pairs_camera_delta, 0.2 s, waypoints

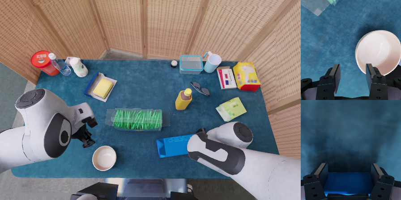R 253 233 786, -15 40 91, 19 91 -37, 56. L -260 164 647, 10 52 85, 56 67 -48, 34. Camera 841, 1 -37 -93

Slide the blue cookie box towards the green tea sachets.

R: position x=-70 y=+7 z=-7 rotation rx=+0.3 ry=-0.5 rz=-2.0 grip=-1 | L: position x=+0 y=+0 z=+0 rotation rx=+0.1 ry=+0.2 rz=+0.0 grip=-1
